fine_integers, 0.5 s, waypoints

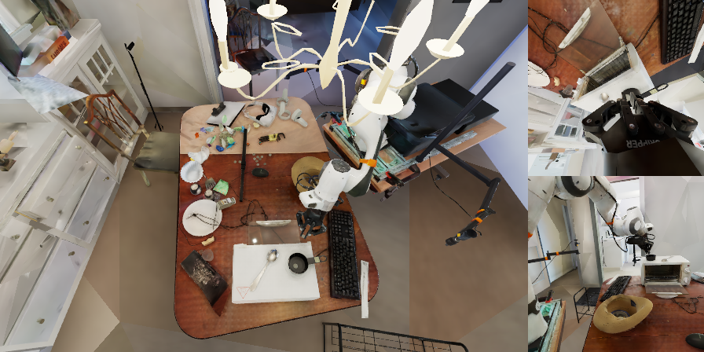R 709 382 291, 43 25 -87, -50 87 1, 16. Camera 991 578 1195, -24 -49 -84, -90 43 0
70924,38198,29141,-6750,25515,1849,1605

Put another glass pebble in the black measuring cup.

74718,44215,28014,-7402,25028,1714,0
